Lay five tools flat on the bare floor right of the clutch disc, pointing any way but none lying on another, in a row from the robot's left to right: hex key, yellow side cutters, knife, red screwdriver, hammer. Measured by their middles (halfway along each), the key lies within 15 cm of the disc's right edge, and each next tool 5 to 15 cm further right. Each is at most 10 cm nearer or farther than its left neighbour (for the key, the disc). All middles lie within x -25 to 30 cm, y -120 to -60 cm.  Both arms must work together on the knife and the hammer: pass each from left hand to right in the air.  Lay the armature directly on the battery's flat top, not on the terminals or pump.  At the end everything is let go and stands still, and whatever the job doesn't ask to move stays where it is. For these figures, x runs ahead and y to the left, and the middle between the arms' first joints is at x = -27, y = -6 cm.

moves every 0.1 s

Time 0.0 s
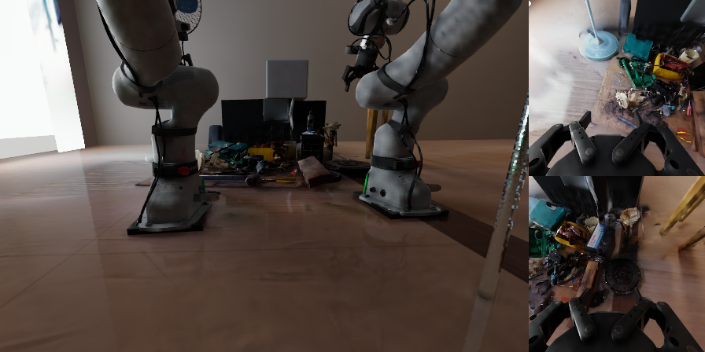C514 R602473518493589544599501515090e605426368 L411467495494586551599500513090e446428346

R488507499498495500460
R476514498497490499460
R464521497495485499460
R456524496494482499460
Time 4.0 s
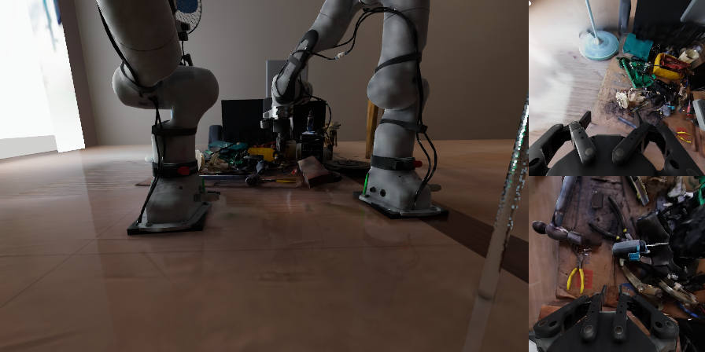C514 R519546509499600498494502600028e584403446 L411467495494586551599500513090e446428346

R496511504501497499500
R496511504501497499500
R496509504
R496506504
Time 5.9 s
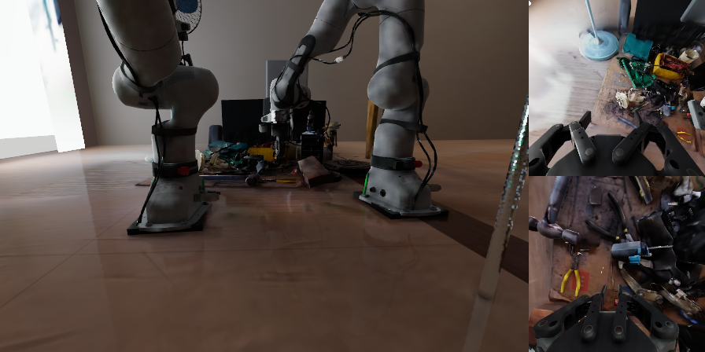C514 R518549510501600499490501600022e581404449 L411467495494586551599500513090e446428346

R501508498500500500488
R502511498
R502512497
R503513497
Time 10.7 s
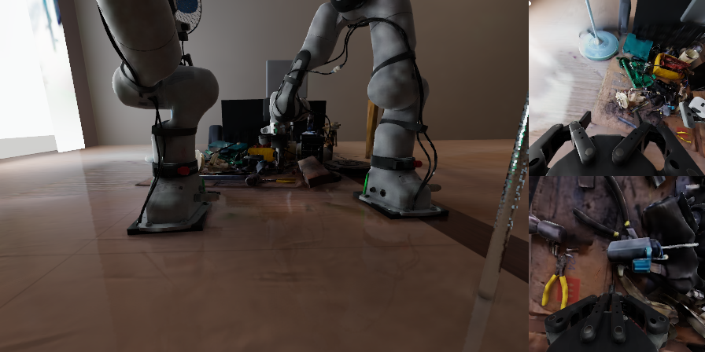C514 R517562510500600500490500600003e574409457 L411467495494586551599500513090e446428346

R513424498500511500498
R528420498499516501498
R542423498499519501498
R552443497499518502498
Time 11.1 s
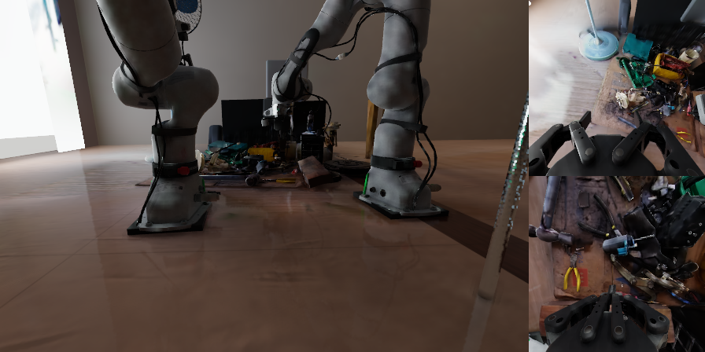C514 R523540514502600501504499600003e586402444 L411467495494586551599500513090e446428346

R557463495499517502498
R555478492498515502498
R553489491498515502498
R551493492498515503498
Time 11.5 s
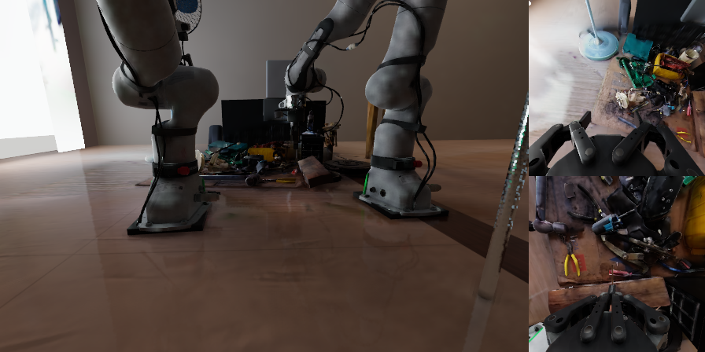C514 R537534516502600501518499598003e595400436 L411467495494586551599500513090e446428346

R549494493498514503498
R549494494499514503498
R549494495499514503498
R548494495499514503498
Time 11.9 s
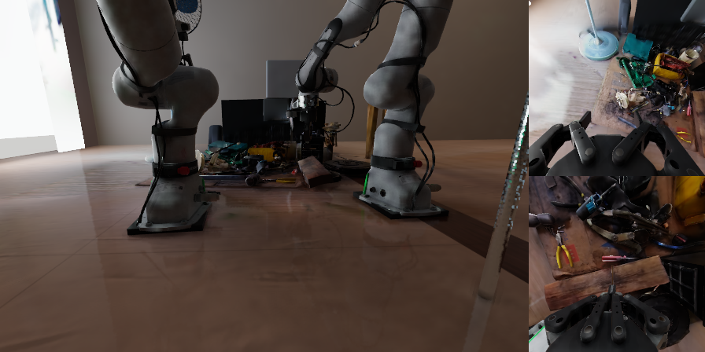C514 R553534518502600500533500594003e599399432 L411467495494586551599500513090e446428346

R549494495500514502498
R550494495500514502498
R548494495500513502498
R550494496500512501498
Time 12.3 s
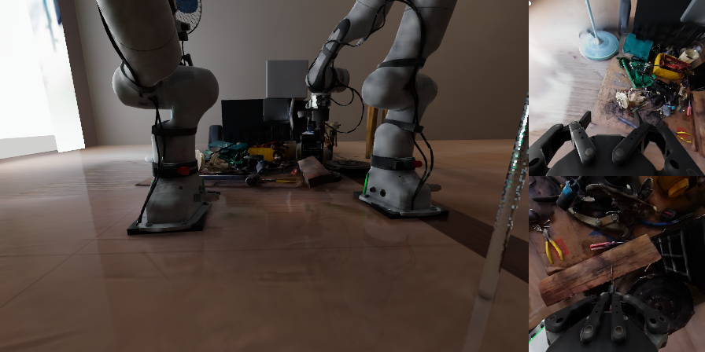C514 R567534520500600499546501589003e603399429 L411467495494586551599500513090e446428346

R551494497501512501498
R550494496501512500498
R550494496501512501498
R550494496500513501498
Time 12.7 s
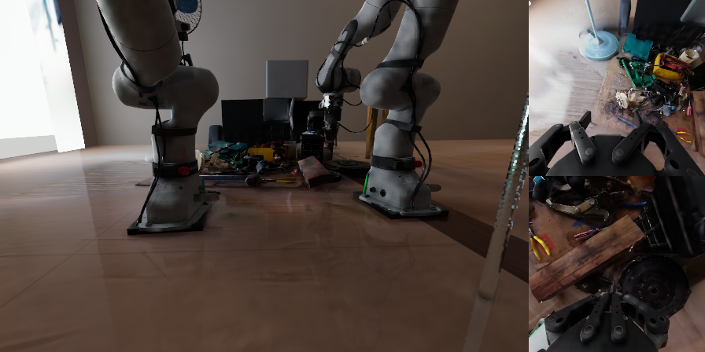C514 R581533522500600499557501582003e605399427 L411467495494586551599500513090e446428346

R548494496500512501498
R548495496500512500498
R548495496500512500498
R546495496500512500498
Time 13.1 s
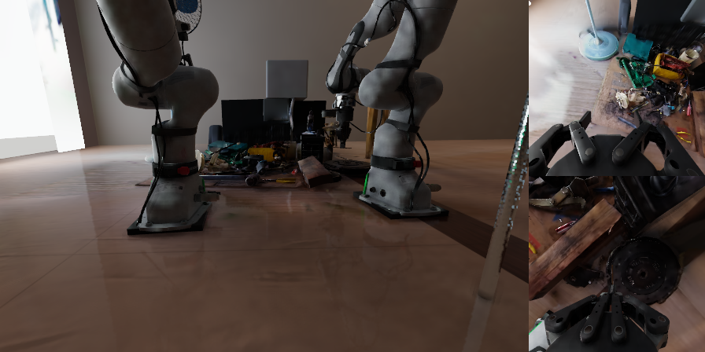C514 R596533524500600499568501574003e606399426 L411467495494586551599500513090e446428346

R547494497500512501498
R547494499501513501498
R546494501501512501498
R546494503501512500498
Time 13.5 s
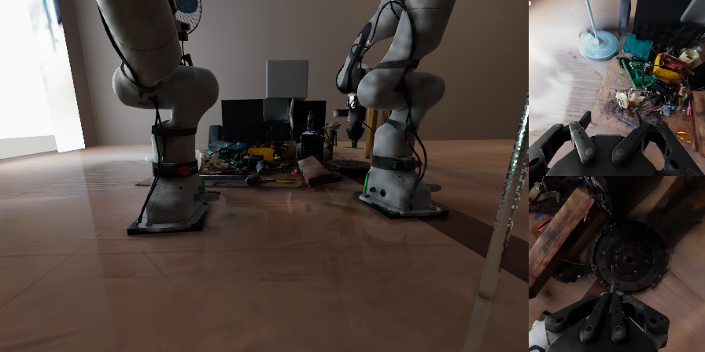C514 R610533524499600499577501564003e607399426 L411467495494586551599500513090e446428346

R547495504500512500498
R546496505500512500498
R547498505499512500498
R549500506498512500498
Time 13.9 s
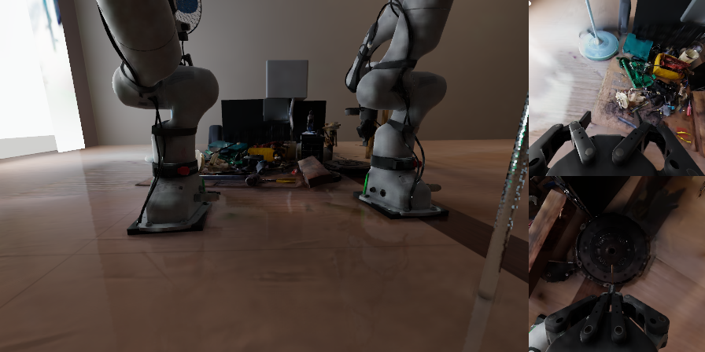C514 R624531526499600501585500553003e608399426 L411467495494586551599500513090e446428346

R548502506498512500498
R548504506498512500498
R548506506498512500498
R546507507498512500498
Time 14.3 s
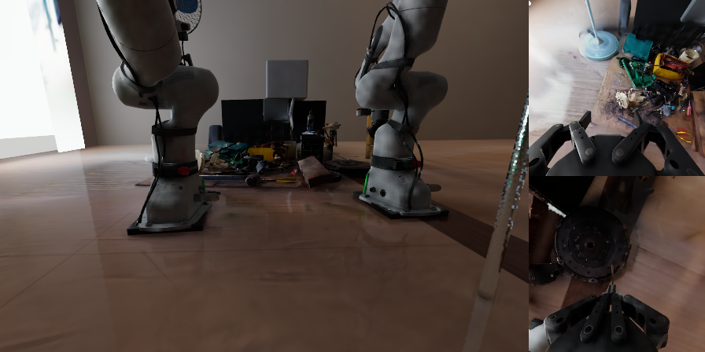C514 R639532527500600501591500542003e609400432 L411467495494586551599500513090e446428346

R544513508498512501498
R542519509499513501498
R538523510500513502498
R532532510500513502498
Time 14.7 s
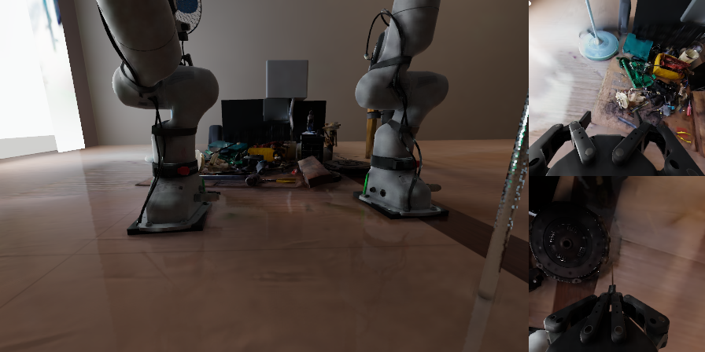C514 R652536529501600500596499529003e610401441 L411467495494586551599500513090e446428346

R528539509500513502498
R524542508500512502498
R518545506500509502498
R513543505500507502498
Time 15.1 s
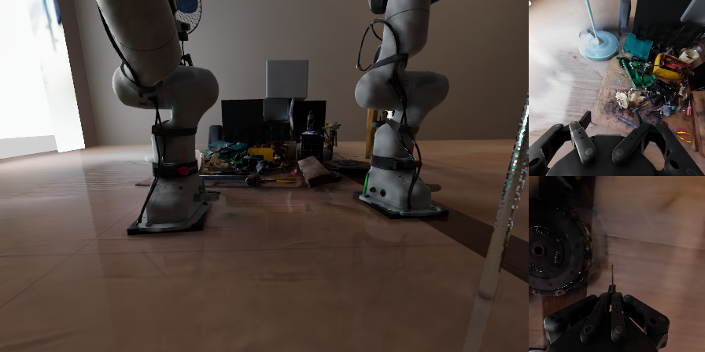C514 R658546530500600499598500517003e611403452 L411467495494586551599500513090e446428346

R508539505501505501498
R505531505501504501498
R502525505502502502498
R500520504502501502498
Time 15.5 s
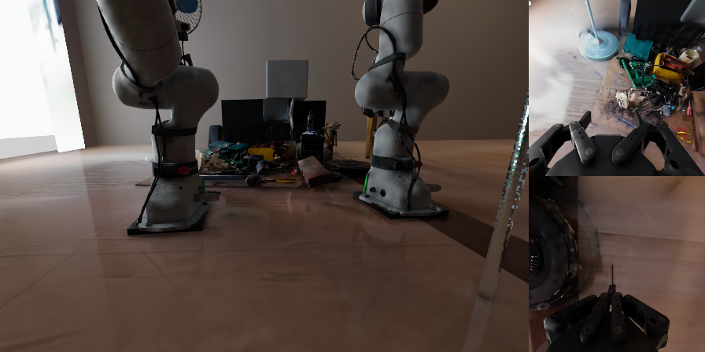C514 R660557530501600498599499512003e611408463 L411467495494586551599500513090e446428346

R500516503502500502498
R500513503502500502498
R500510503502499503498
R500510503502499503498
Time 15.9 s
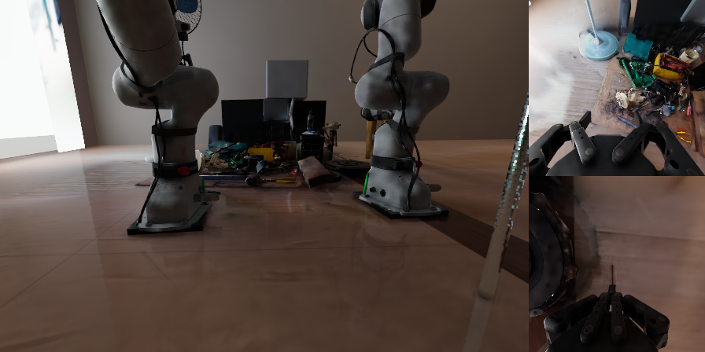C514 R660561530501600498599499512003e611409467 L411467495494586551599500513090e446428346

R501510502502499502498
R501510502
R500509502
R499508502502500502498
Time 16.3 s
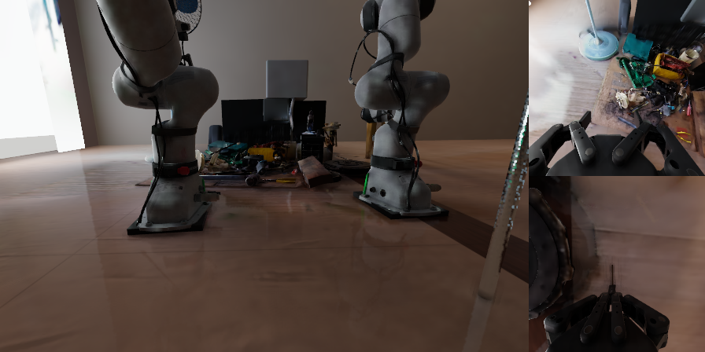C514 R660563530501600498599499512003e611410468 L411467495494586551599500513090e446428346

R500506502502500502498
R500504502502500502498
R500503502502500502498
R500502503503500502498
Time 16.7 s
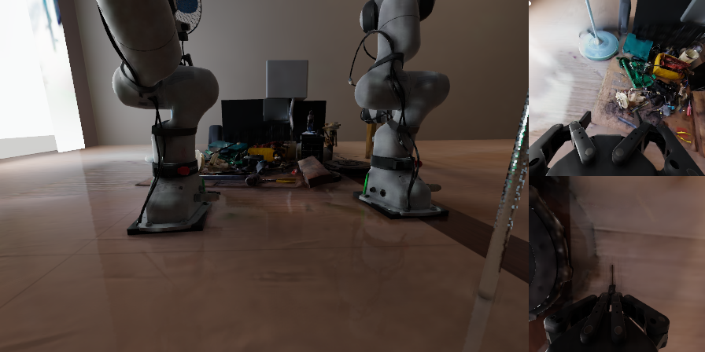C514 R660564530501600498599499512003e612411469 L411467495494586551599500513090e446428346

R500502503503500502498
R500502501
hold
hold
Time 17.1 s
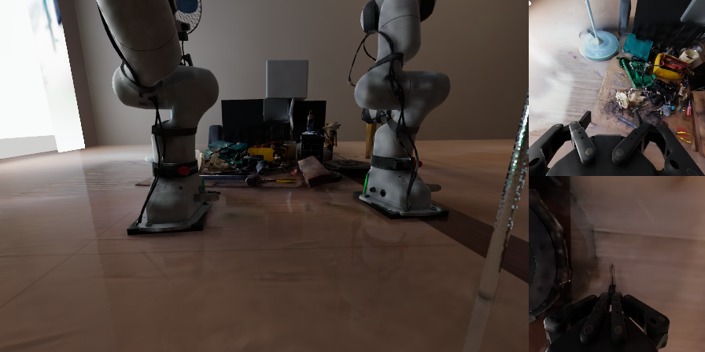C514 R660564531500600500599501512003e612411469 L411467495494586551599500513090e446428346

hold
hold
hold
hold
hold
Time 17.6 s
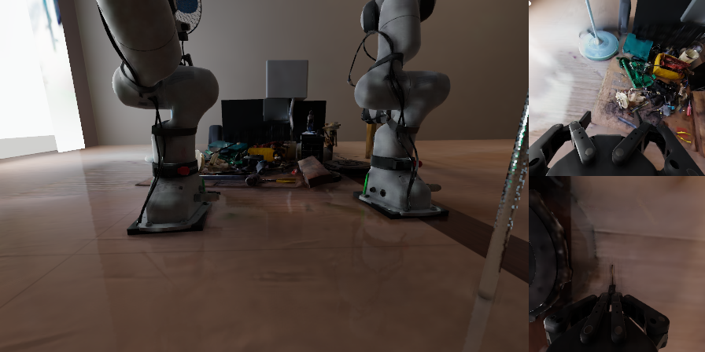C514 R660564531499600500599501512003e612411470 L411467495494586551599500513090e446428346

R500499499500500500540 L500500500500500500467
R500498499500500500540 L500500500500500500467
R500483499500500500538 L500500500500500500469
R500468499500500500526 L500500500500500500487
